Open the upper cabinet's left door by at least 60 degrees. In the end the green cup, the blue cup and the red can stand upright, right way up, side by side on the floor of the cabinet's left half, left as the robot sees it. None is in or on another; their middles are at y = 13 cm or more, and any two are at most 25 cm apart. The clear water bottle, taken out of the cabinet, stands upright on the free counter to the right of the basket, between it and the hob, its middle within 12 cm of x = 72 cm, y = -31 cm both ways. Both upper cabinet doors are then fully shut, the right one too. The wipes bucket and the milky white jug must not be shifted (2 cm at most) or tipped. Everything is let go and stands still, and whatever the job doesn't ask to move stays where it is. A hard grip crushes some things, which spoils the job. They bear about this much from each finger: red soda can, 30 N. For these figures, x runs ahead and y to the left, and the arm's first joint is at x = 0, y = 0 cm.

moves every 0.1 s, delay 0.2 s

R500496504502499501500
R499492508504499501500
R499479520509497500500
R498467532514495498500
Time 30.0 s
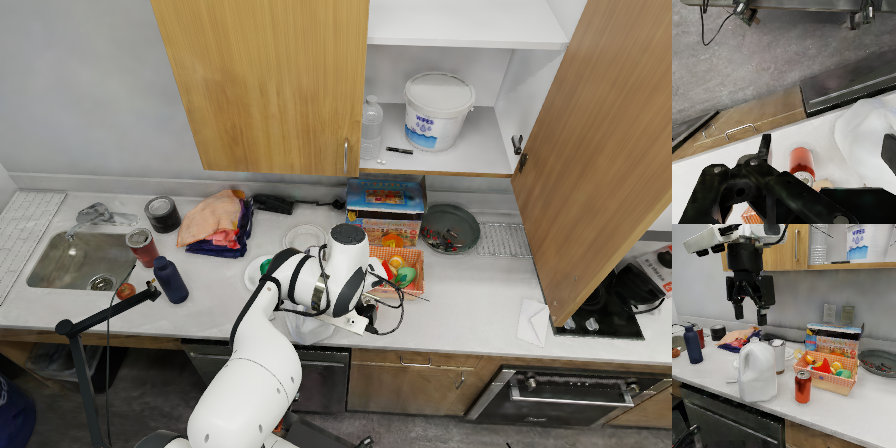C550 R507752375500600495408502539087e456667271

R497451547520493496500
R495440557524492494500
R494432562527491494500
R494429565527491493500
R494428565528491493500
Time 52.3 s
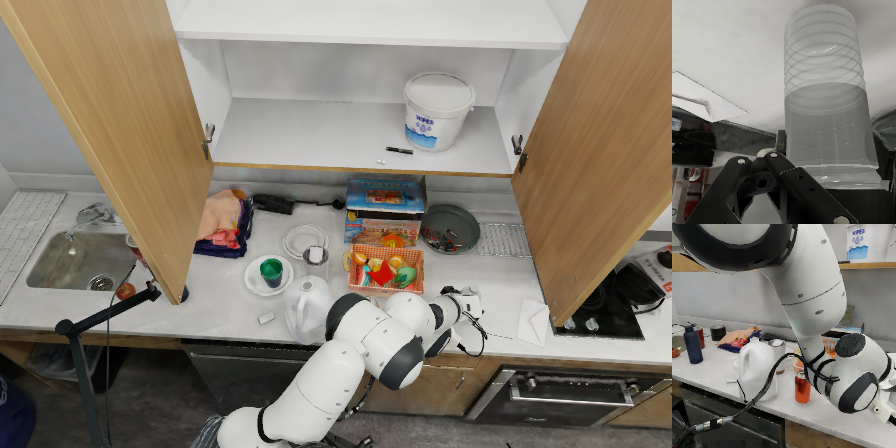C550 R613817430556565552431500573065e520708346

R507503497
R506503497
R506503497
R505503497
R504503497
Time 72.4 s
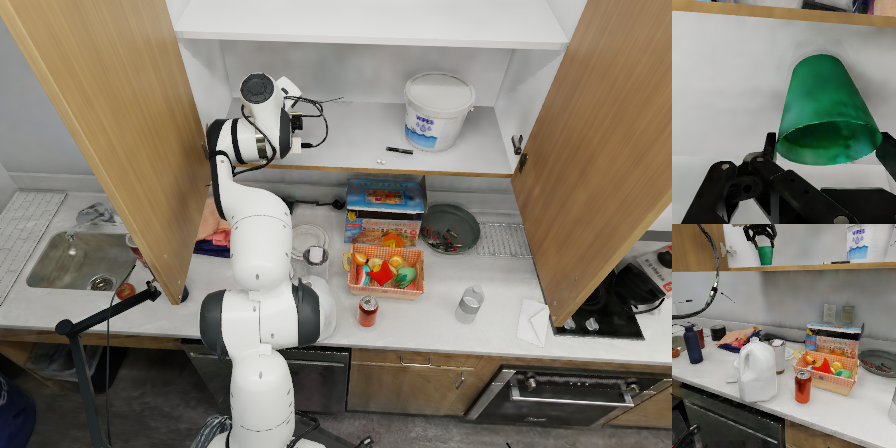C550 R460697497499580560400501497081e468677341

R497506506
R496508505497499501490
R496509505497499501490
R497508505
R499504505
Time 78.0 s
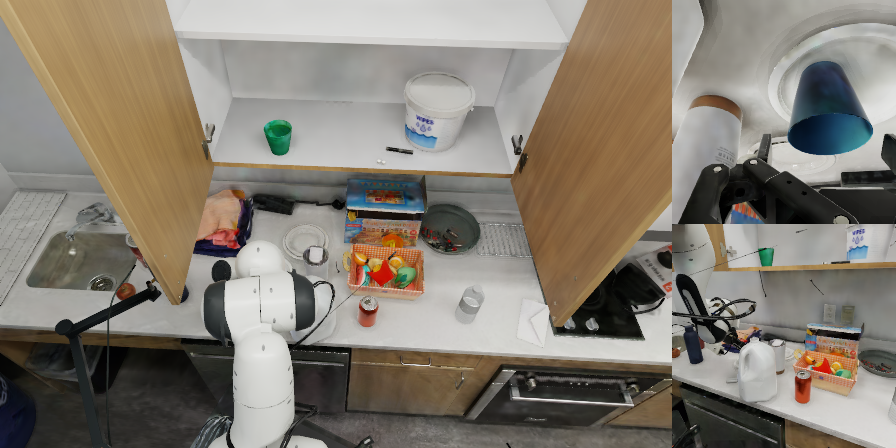C550 R445820457524582552408502540088e465686353

R496498507
R498501503
R500502501
hold
hold
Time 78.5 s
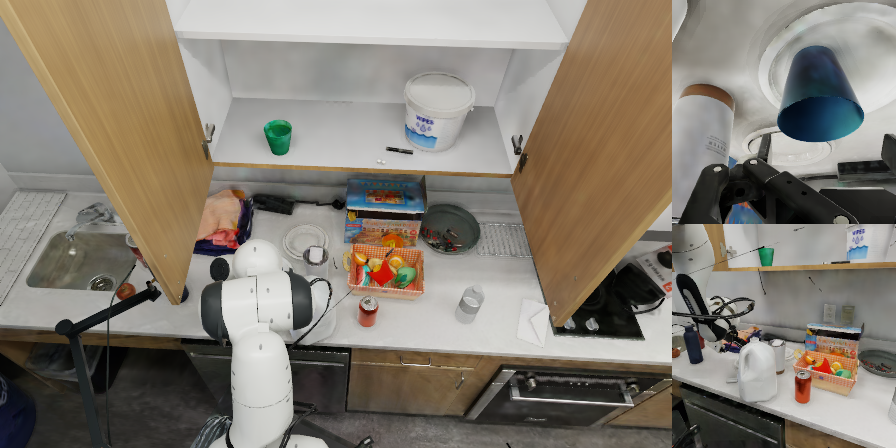C550 R444818460524581554409501541088e464687353

hold
hold
hold
hold
hold
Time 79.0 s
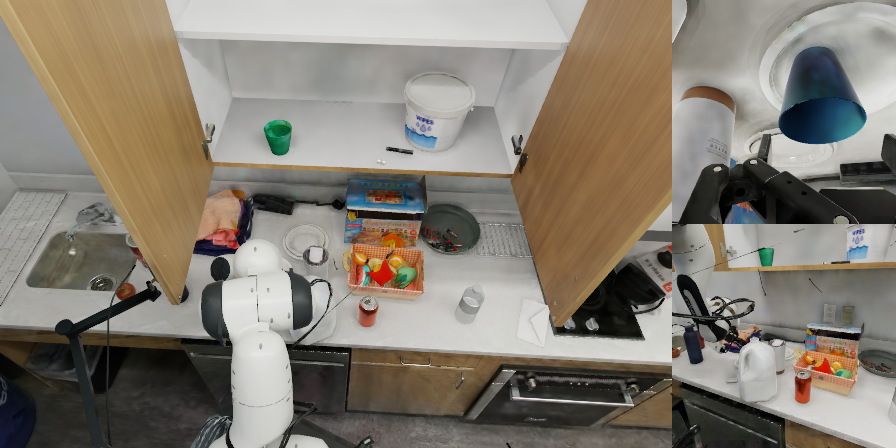C550 R444819460525581553409500542088e464687353

hold
hold
hold
hold
hold
R501503500
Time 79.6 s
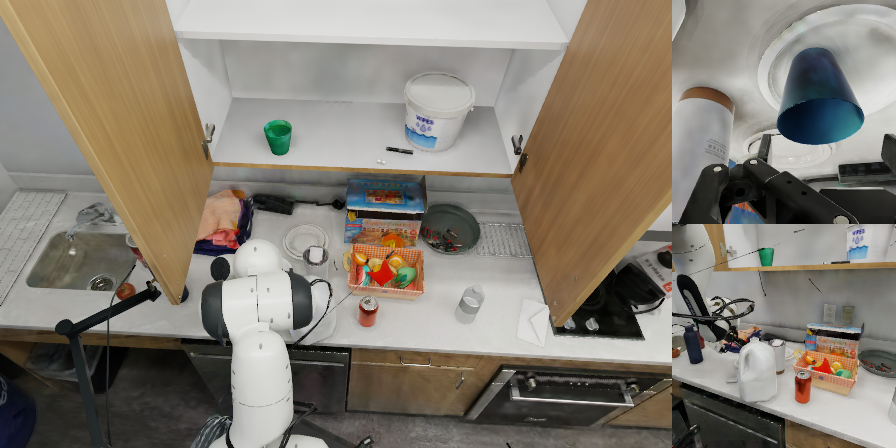C550 R444819460524581553409500541088e464687353

R502506502
R503510503
R504514505
R504517508
R503518510
R503518512
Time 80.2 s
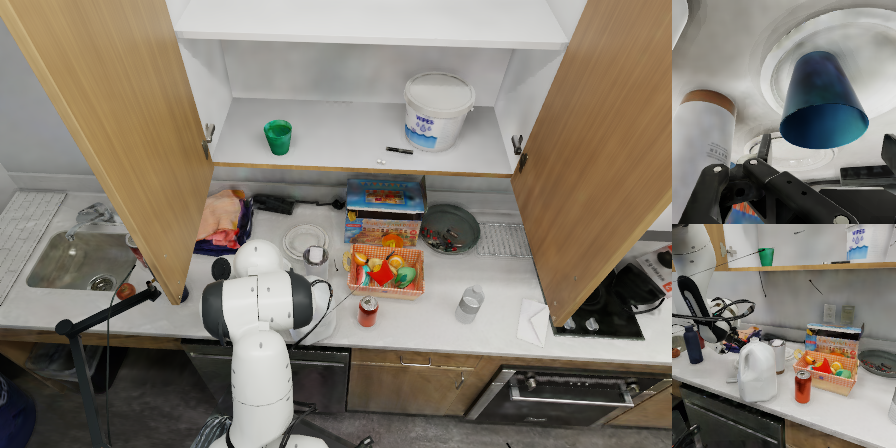C550 R445821460524582552409501541087e464688354

R502517514
R502515514
R502514514
R501510511
R501507509
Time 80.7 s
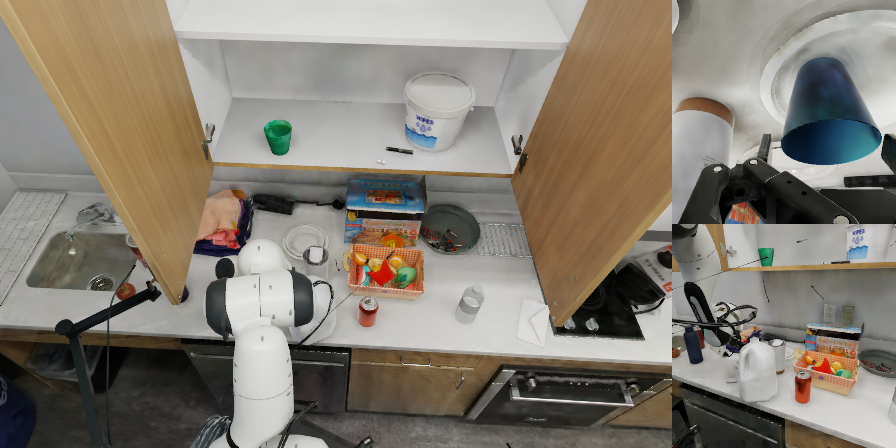C550 R446826463525582552409501541087e464692357

R500505507
R500503506
R500502505
R500502504
R500503503
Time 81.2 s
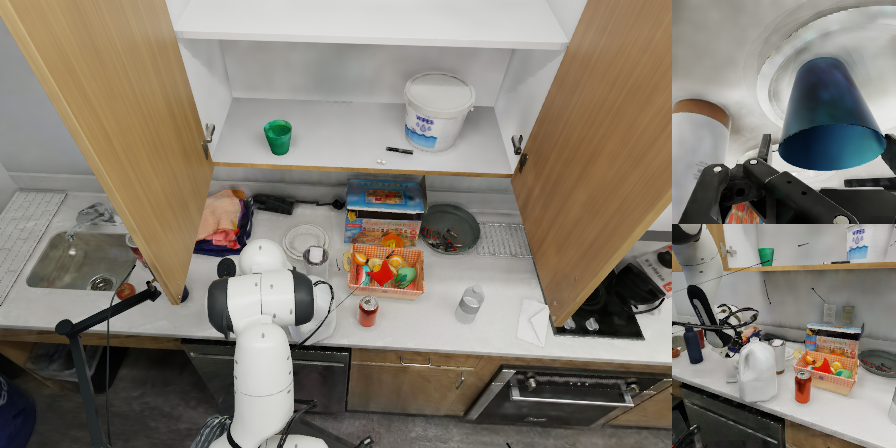C550 R446827464524582552409501541087e464694359

R500502502
R500502501
hold
hold
hold
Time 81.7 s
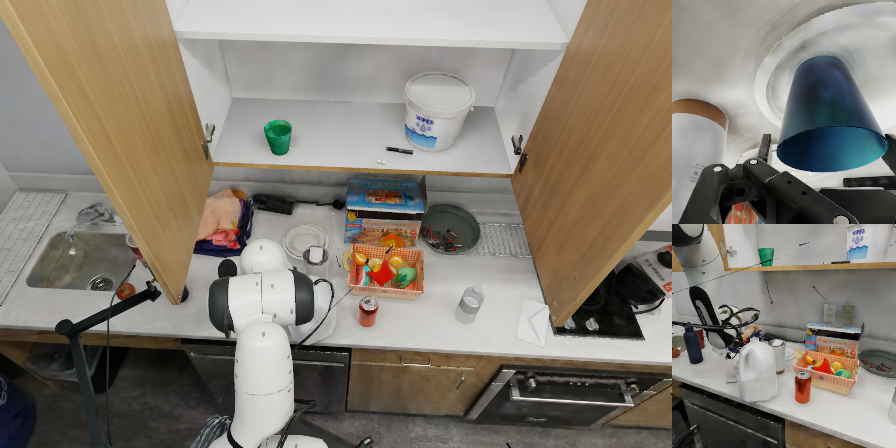C550 R446828465524581553409500541087e464694360

hold
R500499500500501500474
R500499500500501500474
R500492500500500500476
R500485499500500500480
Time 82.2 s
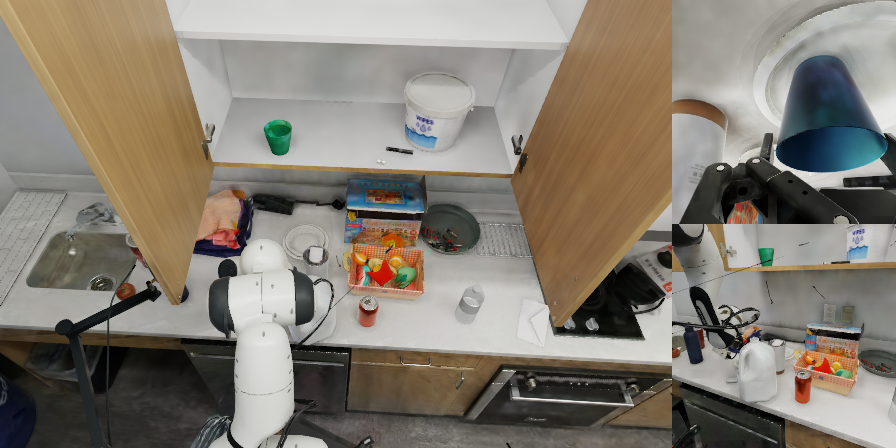C550 R446828465524581553409500541081e464694359

R500464499500500500480
R500443498500500500480
R502421495
R504408489
R513403480497498498490
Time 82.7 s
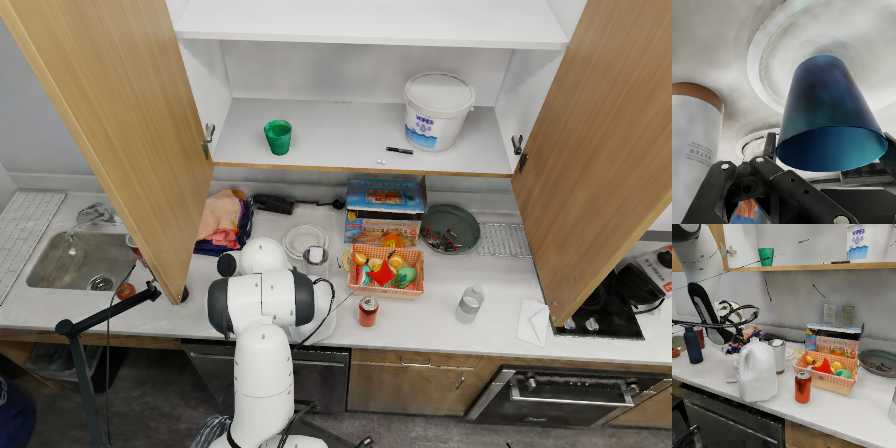C550 R445817469523580555409498542081e465690355

R522404473496496498490
R534410467495495497490
R541416462495493497490
R544420461495492497490
R544423461495492498490
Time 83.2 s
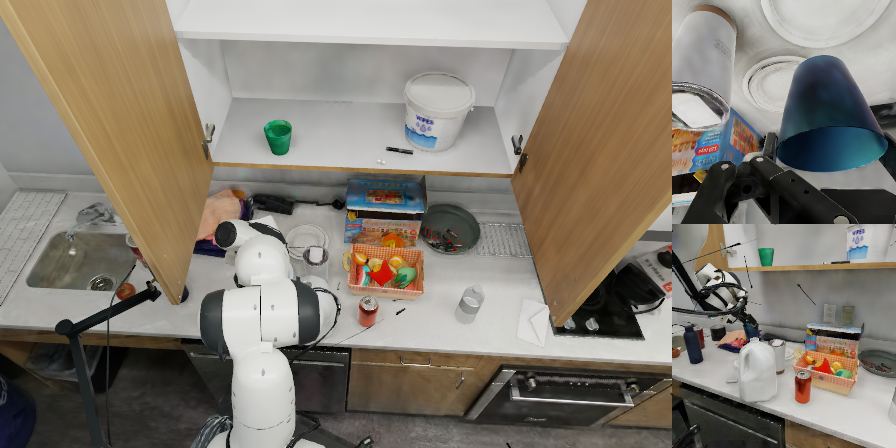C550 R452782468520581555408497538081e468675337

R542424463496492498490
R540424466497493498490
R539425468497493497490
R538427470496494497490
R538428471496495497490
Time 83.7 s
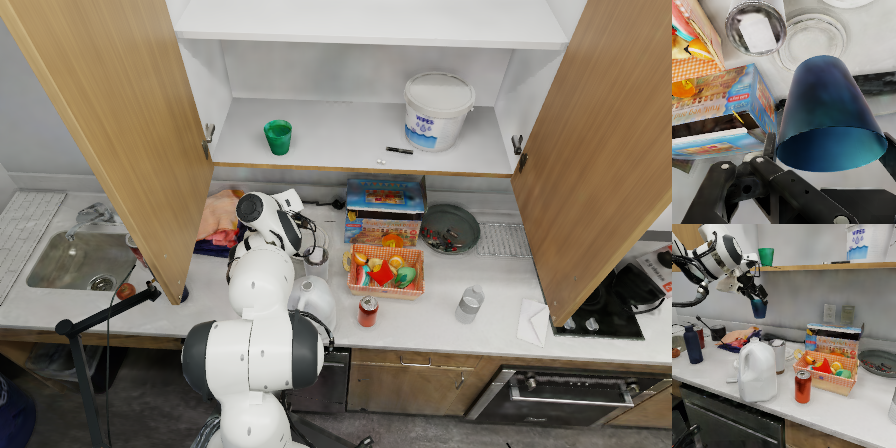C550 R469750463516580557405496532081e468666317

R538428475496495498490
R537427478496495499490
R536427481496494499490
R534428484496494500490
R532428486496494500490
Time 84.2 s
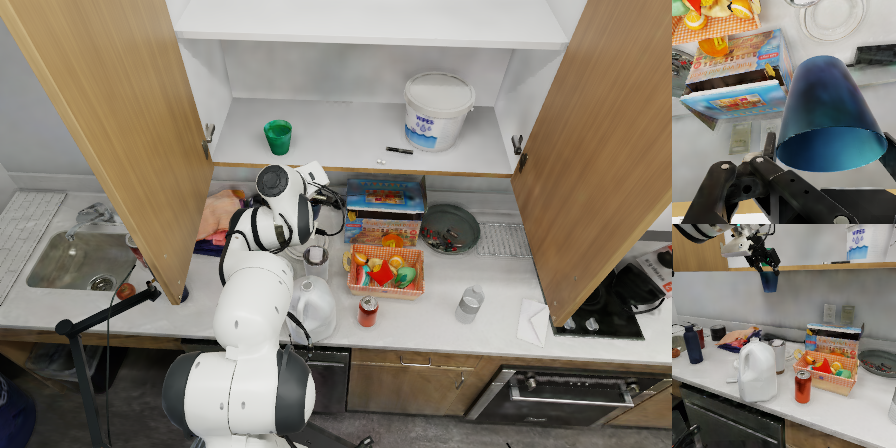C550 R487720458517579559404499529081e466663303

R525434495495493501490
R519440504495492501490
R504457526495490501490
R492473547496489502490
R477494570495488502490
